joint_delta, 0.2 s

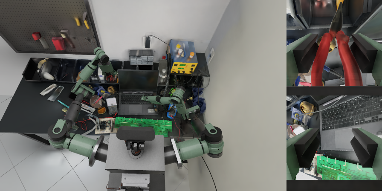R joints 148 -89 -99 -118 44 121 73, 394 -46 211, 39 54 -75, 1 -81 -58, 44. L joints 12 80 -60 -65 -51 115 -47, 622 259 202, 13 -8 -99, -3 -100 8, 45. Camera -185 -22 1294, 50 0 -87, 3 -100 2

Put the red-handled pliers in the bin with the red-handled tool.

R498516494496518478457501 L477502499595535400494455
